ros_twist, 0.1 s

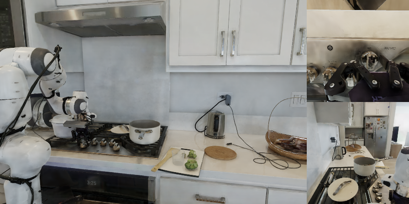R 308 375 24, 0 0 -100, -72 70 0, 58. Camera 53 -810 489, 55 82 -16, 83 -55 0

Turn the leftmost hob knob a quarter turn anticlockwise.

twist: {linear: {x: -0.002, y: 0.004, z: -0.001}, angular: {x: 0.00, y: 0.00, z: 0.00}}
gripper: {position: 0.058}
